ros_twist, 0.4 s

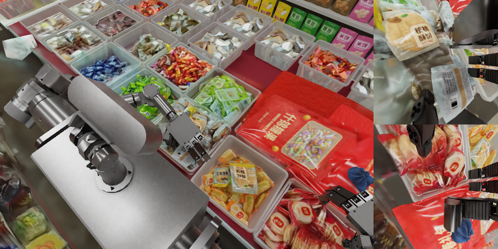R 400 -477 250, -2 0 -100, -80 -60 2, 102, tips -59 -38 150, -92 -154 147, -69 -175 144, -6 -90 65. L 306 90 151, 7 10 -99, 29 -95 -7, 101, tips -59 60 143, -84 174 130, -62 199 127, -11 105 33. Camera -22 -199 1009, 40 37 -84, 67 -74 0

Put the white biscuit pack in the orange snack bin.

right_twist: {linear: {x: 0.000, y: 0.000, z: 0.000}, angular: {x: 0.00, y: 0.00, z: 0.00}}
right_gripper: {position: 0.105}
right_thumb: {thumb_x: 0.000, thumb_y: 0.000, thumb_z: 0.000}
right_index: {index_x: 0.000, index_y: 0.000, index_z: 0.000}
right_middle: {middle_x: 0.000, middle_y: 0.000, middle_z: 0.000}
right_ring: {ring_x: 0.000, ring_y: 0.000, ring_z: 0.000}
left_twist: {linear: {x: -0.006, y: -0.011, z: -0.003}, angular: {x: -0.05, y: 0.01, z: -0.04}}
left_gripper: {position: 0.084}
left_thumb: {thumb_x: 0.002, thumb_y: 0.019, thumb_z: -0.009}
left_index: {index_x: 0.017, index_y: -0.030, index_z: 0.001}
left_middle: {middle_x: 0.018, middle_y: -0.033, middle_z: 0.006}
left_ring: {ring_x: 0.000, ring_y: 0.000, ring_z: 0.000}
